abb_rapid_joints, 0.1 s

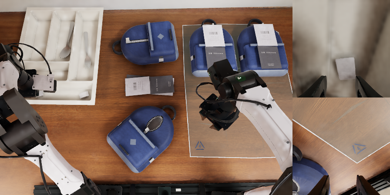R joints 20 95 73 -73 -10 63, 248 -126 128, -15 14 -98, -70 -72 0, 31. L joints 34 126 96 -53 -2 117, 362 511 36, 7 9 -99, -99 -13 -8, 32. Camera 59 55 896, 32 3 -95, 5 -100 -2
T_ROB_R: MoveAbsJ [20.1,94.9,72.8,-72.7,-10.0,63.5], vmax, fine, tool0;
T_ROB_R: g_MoveTo 31.3;
T_ROB_L: MoveAbsJ [34.4,125.8,96.2,-52.8,-1.8,117.3], vmax, fine, tool0;
T_ROB_L: g_MoveTo 32.3;

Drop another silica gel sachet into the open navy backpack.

T_ROB_R: g_MoveTo 32.1;
T_ROB_L: MoveAbsJ [33.8,126.6,93.6,-50.8,-3.3,117.2], vmax, fine, tool0;
